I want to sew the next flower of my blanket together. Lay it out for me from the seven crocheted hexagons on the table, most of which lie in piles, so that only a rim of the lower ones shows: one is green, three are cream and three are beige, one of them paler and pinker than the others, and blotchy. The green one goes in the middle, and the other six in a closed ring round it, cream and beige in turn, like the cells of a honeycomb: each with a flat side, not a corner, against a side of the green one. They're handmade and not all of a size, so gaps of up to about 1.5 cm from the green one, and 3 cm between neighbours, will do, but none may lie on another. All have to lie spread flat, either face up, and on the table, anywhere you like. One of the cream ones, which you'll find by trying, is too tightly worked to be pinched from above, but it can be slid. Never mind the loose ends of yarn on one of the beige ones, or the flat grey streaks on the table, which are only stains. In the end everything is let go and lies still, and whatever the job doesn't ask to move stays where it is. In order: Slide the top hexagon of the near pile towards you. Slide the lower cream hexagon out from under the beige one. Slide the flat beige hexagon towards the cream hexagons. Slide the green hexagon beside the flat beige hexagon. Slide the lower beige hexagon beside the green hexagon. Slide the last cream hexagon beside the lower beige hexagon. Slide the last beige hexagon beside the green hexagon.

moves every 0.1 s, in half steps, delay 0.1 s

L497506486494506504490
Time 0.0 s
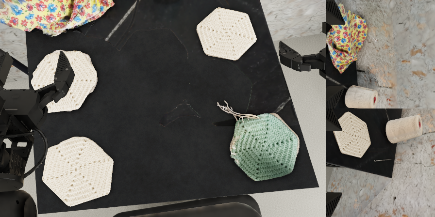C573 R565680348466558574591501541108e578672227 L424649329501527596600501498108e428678201

L491512472488512509490
L480516457483516515491
L479522447481518517495
L475530443479520519500e406462465
L477532445477520519500e402454461
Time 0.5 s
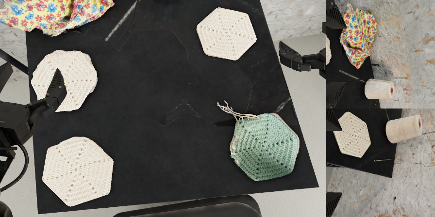C573 R565680348466558574591501541108e578672227 L422654320512540591598509483097e415674198

L471536444477520519500
L475538447477520519500
L477542447477520519500
L479542447475520519500
L479546449475520519500
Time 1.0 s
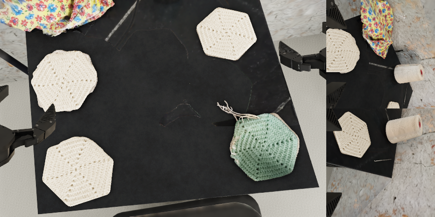C573 R565680348466558574591501541108e578672227 L418663306520560577590519461097e394660188

L478546451477522519500e438418461
L480548451477522517500e444416465
L479550449475520517500
L480552451475520519500
L482552453475522519500
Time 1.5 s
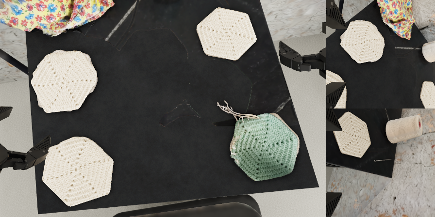C573 R565680348466558574591501541108e578672227 L414675294523578559577522440097e380641181

L484554453475522517500
L482554455475522517500
L484554455475522519500
L484554457477522519500
L486556457475522517500
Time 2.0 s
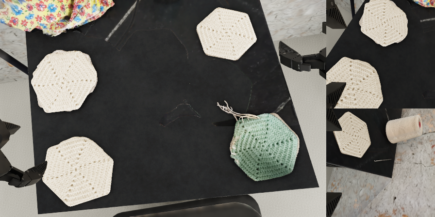C573 R565680348466558574591501541108e578672227 L410687283519591536559519422097e372626184

L486558457475522517500
L488560461475522517500
L490558461477520515500
L491536476485514511500
L495530480488512509500
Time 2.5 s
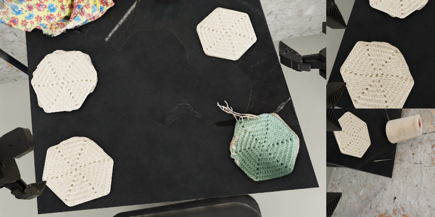C573 R565680348466558574591501541108e578672227 L407700274510598515541510410097e367616193

L495532484488512509500
L493532484488510507500
L495526486490508505500
L497518490492506506500
L496514492494504504500
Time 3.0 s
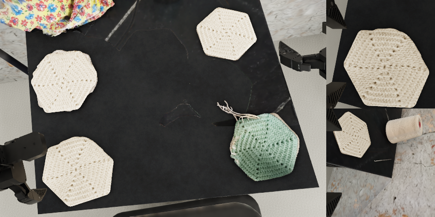C573 R565680348466558574591501541108e578672227 L406707270504600505533504406097e365613202

L494514494496504504500
L496516492496504504500
L498516494494506506500
L496516492494504506500
L494510496
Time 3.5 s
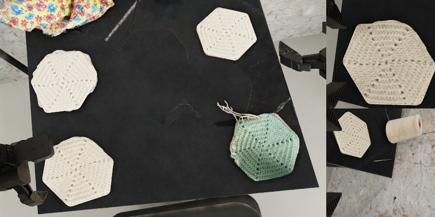C573 R565680348466558574591501541108e578672227 L406710269501600501528501404097e365610207

L496504496
hold
hold
L498508500
L498514500
L500512498
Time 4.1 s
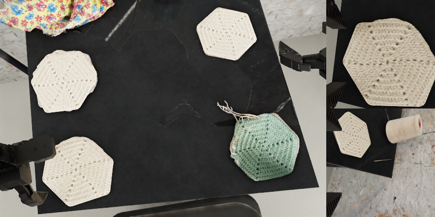C573 R565680348466558574591501541108e578672227 L406712268500600500528500404097e365609209

L500512498
L502514498
L500512498
L500510498
L500512498
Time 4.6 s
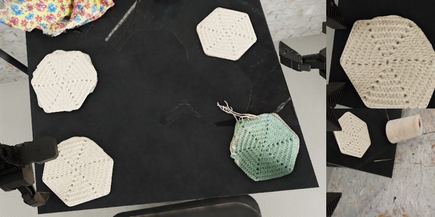C573 R565680348466558574591501541108e578672227 L406714268500600500528500404097e365609211

L500514498
L500512498
L500510498
L500510500
L500512500
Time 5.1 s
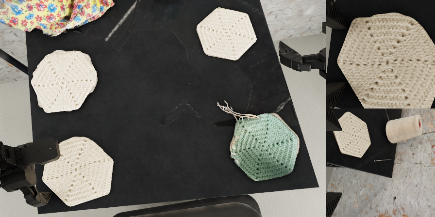C573 R565680348466558574591501541108e578672227 L406717268500600500528500404098e365609213

L500500500
L500500500
hold
L500500500
L500498500
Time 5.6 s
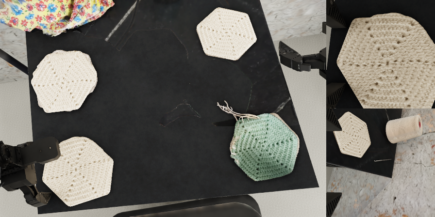C573 R565680348466558574591501541108e578672227 L406717268500600500528500404099e365608213

hold
L500496500
L500496500
L516496505
L532498510
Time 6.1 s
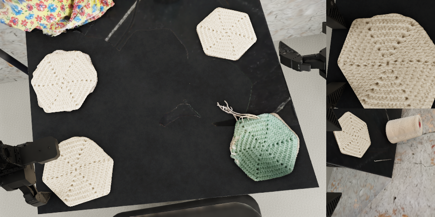C573 R565680348466558574591501541108e578672227 L406717268500600500529500404098e365608215

L551498519
L559498521
L563498527
L561500527
L563500527
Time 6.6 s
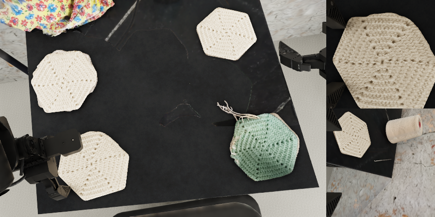C573 R565680348466558574591501541108e578672227 L420717273500600500529500404098e369605231

L559500525
L539500518
L529500516500502500500
L529500514
L531500514
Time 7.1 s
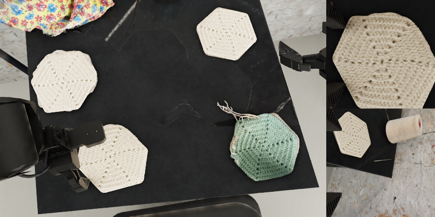C573 R565680348466558574591501541108e578672227 L431717277500600500528500404098e375607244

L523500511
L516500507
L514500507
L514500507e513492519
L514500507e513490519
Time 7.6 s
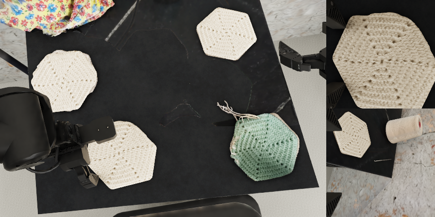C573 R565680348466558574591501541108e578672227 L437717279500600499527499404098e378608250

L512498509
L514500507
L510500507
hold
hold
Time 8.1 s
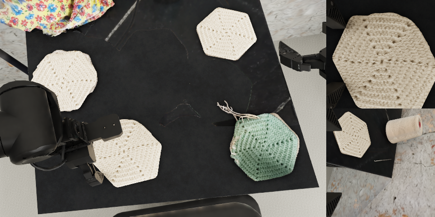C573 R565680348466558574591501541108e578672227 L439717280500600500527500404098e380606253

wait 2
L496484500
L492470500
L489450511502498498460
L487442519504494496460
L478448541506486494460
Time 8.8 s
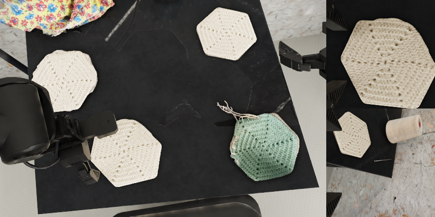C573 R565680348466558574591501541108e578672227 L437710281500600500529500404083e378603251

L469460552506480494470e483472471
L463464562508478492483e483476473
L476478537506486496491
L474488539506486496500
L467488548504482494500
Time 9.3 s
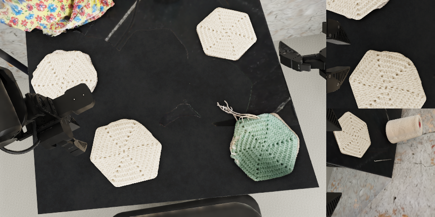C573 R565680348466558574591501541108e578672227 L431702291505600505542502409044e375599244

L457484566506478492500
L476490543504486494500
L474494543506486494500
L469494552506482494500
L457494564506478494500
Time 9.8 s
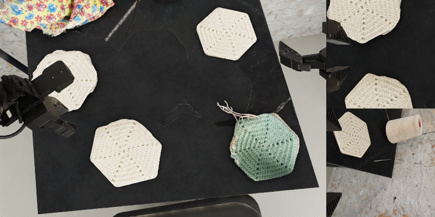C573 R565680348466558574591501541108e578672227 L423699304509599510555504417044e373599242

L476496541504486494500
L474498541504486494500
L467500550504482492500
L457500564506478492500
L474500539504486496500
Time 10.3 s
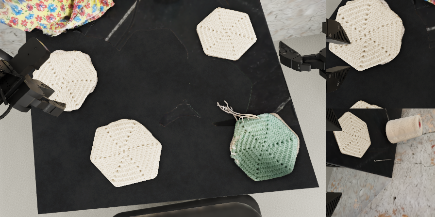C573 R565680348466558574591501541108e578672227 L415699317512598516568504427044e373600242

L474502539504486496500
L469504552504482492500
L457506564506478492500
L474504539504488496500
L476506537504488496500
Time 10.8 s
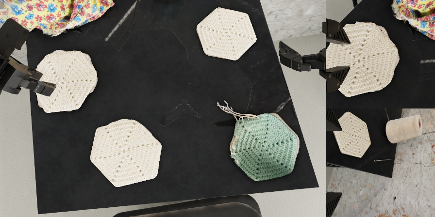C573 R565680348466558574591501541108e578672227 L407700329514596522578503437044e375602245

L474506545504486494500
L468508544504484494500
L476508537504486496500
L483506527502490496500
L487504521502494496500
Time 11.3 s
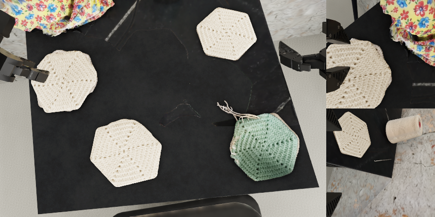C573 R565680348466558574591501541108e578672227 L401701338515595527585501447044e377604248

L489504519502494498500
L491506516502494498500
L493504516
L491504514502496498500
L493504514502496498500
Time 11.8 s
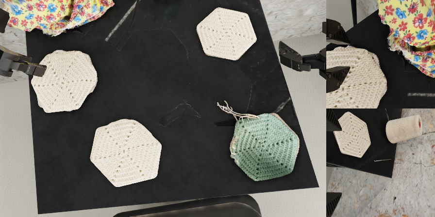C573 R565680348466558574591501541108e578672227 L398702342516594529587500451044e378605250

L491506512502494498500
L495502510
L498500506
hold
hold
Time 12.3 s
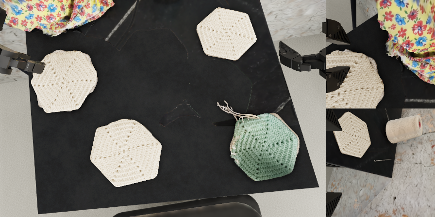C573 R565680348466558574591501541108e578672227 L397703344516594530589500454044e379606251

hold
L502504500
L500508500
L500514500
L498516500
L498512500
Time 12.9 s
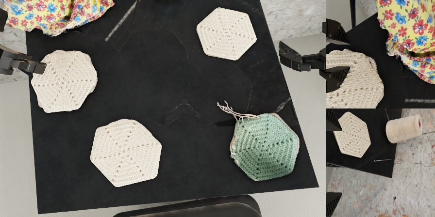C573 R565680348466558574591501541108e578672227 L397705344516594530589500454044e379607251

L498510500
L500512500
L498514500
L498514500
L498512500
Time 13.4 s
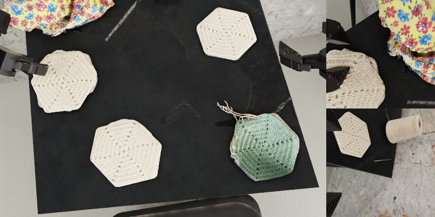C573 R565680348466558574591501541108e578672227 L397707344516594530589500454044e379608252

L498512498
L496512498
L500500500
L500500500500500500500
hold
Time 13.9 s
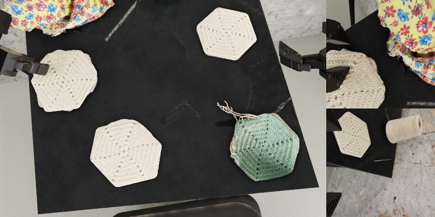C573 R565680348466558574591501541108e578672227 L398708345516594531589500454044e380609252

hold
L498494498
L498486498
L500486498
L502492500
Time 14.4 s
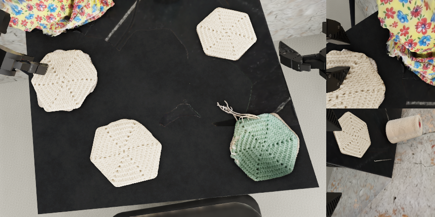C573 R565680348466558574591501541108e578672227 L397707345516594531589500454044e380608252

L500498500500500500460
L500498500500500500460
L500498500500500500466
L500498500500500500486
L500498500500500500492
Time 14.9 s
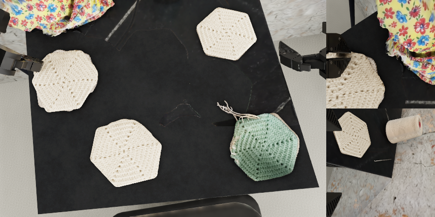C573 R565680348466558574591501541108e578672227 L397706345516594531589500454009e380608252

L500500500500500500492
L500500500500500500492
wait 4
L522494507500496500492
L543486514500494500492
L567488521500494500492
L571494524500494500492
L563500519500494498492
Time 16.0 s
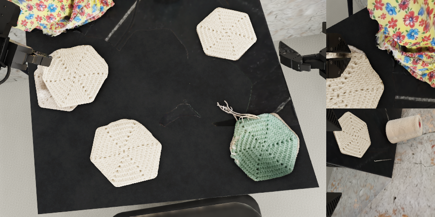C573 R565680348466558574591501541108e578672227 L406704348514594532591500458009e382607255

L559502521500492500492
L561502521500490500492
L563500521
L557502519500494500492
L561502521500490502492
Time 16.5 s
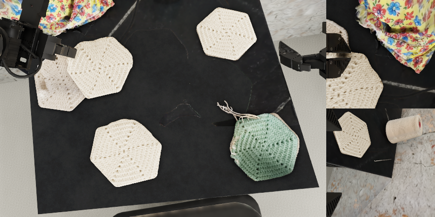C573 R565680348466558574591501541108e578672227 L422704353513594533593500464009e389609262

L561502519500492500492
L559502521500492500492
L561504523500490500492
L563504521500494498492
L555506519500494500492
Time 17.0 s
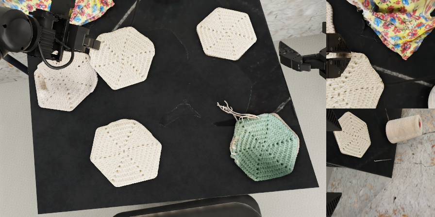C573 R565680348466558574591501541108e578672227 L438705358510594533596500471009e397612268

L545504518500492500492
L547502516500494500492
L533504516502494500492
L525504511
L518504507
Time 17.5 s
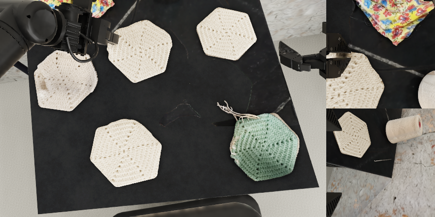C573 R565680348466558574591501541108e578672227 L449705362508594534597500476009e405614273

L518500507500496500492
L518500507
L516502507
L514502507
L514502507500496500492
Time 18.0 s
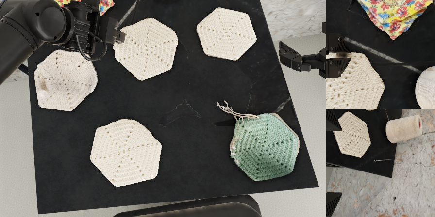C573 R565680348466558574591501541108e578672227 L453706363508594534597500478009e408615274

L514502507
L508502504
hold
hold
hold
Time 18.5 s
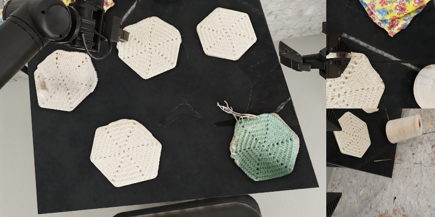C573 R565680348466558574591501541108e578672227 L455706364507594534598500479009e410615275

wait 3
L500498500500500500535
L500496500500500500535
L485480489498498500530
L467462480496494500512
L447466473492490500500
L444478467490488499500
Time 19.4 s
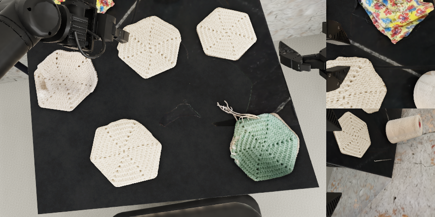C573 R565680348466558574591501541108e578672227 L450702361506595532599499483042e406614273

L438486463490488501500
L463490476494494500500
L463496476494492500500
L452498465490490499500
L432500460488486501500
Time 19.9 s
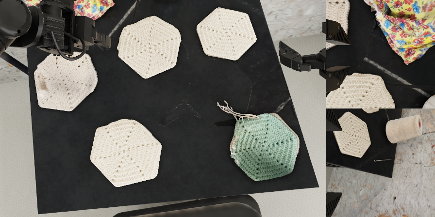C573 R565680348466558574591501541108e578672227 L438700353504597525600498493042e398612269

L459498476494492500500
L461502476494494500500
L452504465490490499500
L432506460488486501500
L457504476494492502500
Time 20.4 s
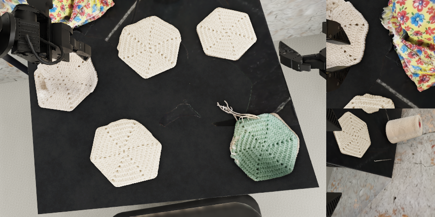C573 R565680348466558574591501541108e578672227 L425700345502598517600497503042e392611264

L457504476494492500500
L450506467490490499500
L430510460488486501500
L457506476494492502500
L459508476494492502500
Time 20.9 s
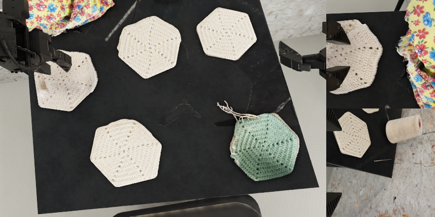C573 R565680348466558574591501541108e578672227 L413702338501599510599498512042e387611260

L457510472492490500500
L450512469492490500500
L459510476492492500500
L473508481494494500500
L477508485496496500500
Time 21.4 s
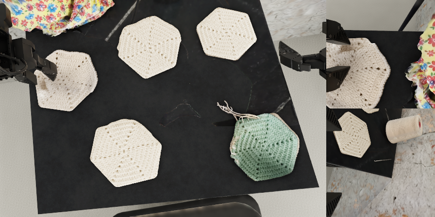C573 R565680348466558574591501541108e578672227 L403704332501600504598499520042e384611257

L481508487496496500500
L481508487
L485506487496498502500
L485506487496498502500
L487506489498496500500
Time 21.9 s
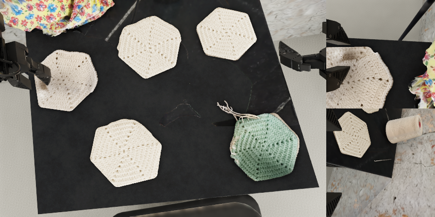C573 R565680348466558574591501541108e578672227 L399705330500600502597500523042e384611256

L487508489
L490506491
L498504496e504494504
Le504492506
hold
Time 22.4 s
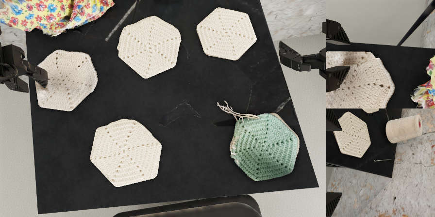C573 R565680348466558574591501541108e578672227 L397706329500600501597499525042e383611256

hold
hold
hold
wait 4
L500506500
L500512502
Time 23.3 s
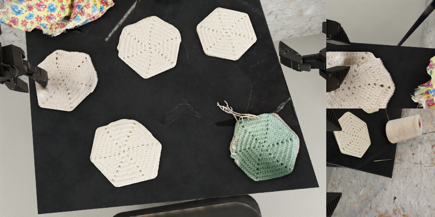C573 R565680348466558574591501541108e578672227 L397706328500600501597499524042e383610256

L498512500
L494514500
L494516500
L496512500498498502460
L496504500498498502460
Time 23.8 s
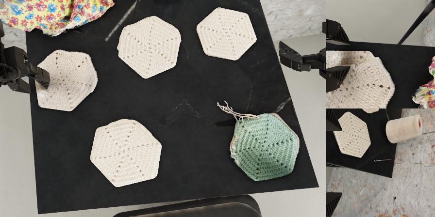C573 R565680348466558574591501541108e578672227 L397709329500600501597499524038e384611256

L496502500498500500468
L494502498500500500488
L496500498500500500492
L496500498500500500492
L498500500500500500492
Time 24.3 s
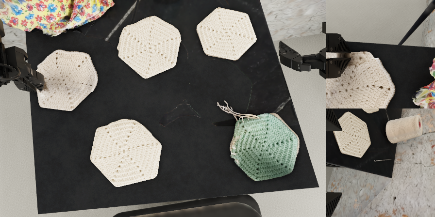C573 R565680348466558574591501541108e578672227 L397709329500600500597499524009e384612257

hold
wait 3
L516492499500508500492
L532482500500518500492
L558484503500530500492
L572492504500536500492
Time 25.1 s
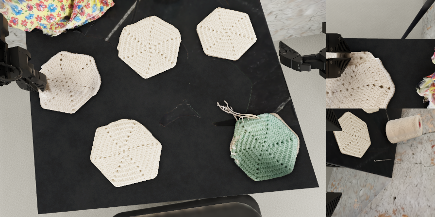C573 R565680348466558574591501541108e578672227 L401708328500600500599500516009e385611258

L578498500500540498492
L570496502500536498492
L548496502500522500492
L540496502500518500492
L534498500500518500492
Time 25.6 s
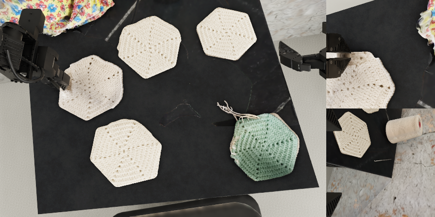C573 R565680348466558574591501541108e578672227 L416708329500600500599500489009e390610263

L540496500500516498492
L530498500500514500492e511484511
L524498501500512500492e509482510
L514498503502508502492
L512500501502506500492
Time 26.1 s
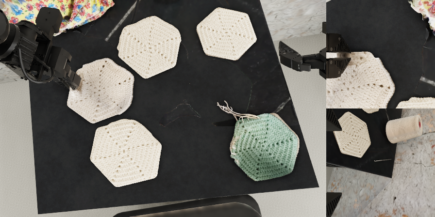C573 R565680348466558574591501541108e578672227 L423707329501600500597499477009e394608266

L514500499500508500492
L516498499500508500492
L520498501500508500492
L512498501
L506498500
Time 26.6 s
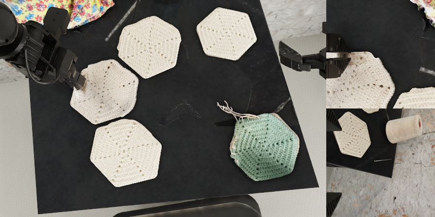C573 R565680348466558574591501541108e578672227 L426707329500600500596500471009e395608267

hold
hold
Re528492495
Re557480489
R506500498e569474488
R506500498e571468488
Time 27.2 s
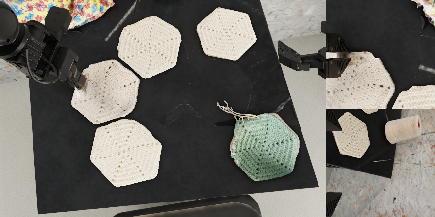C573 R564680348466558574591501541108e584670226 L426707329500600500596500471009e395608267

R510502499e575462486
R516502499e581456486
R518502499e567460489
R512500499
R506498498
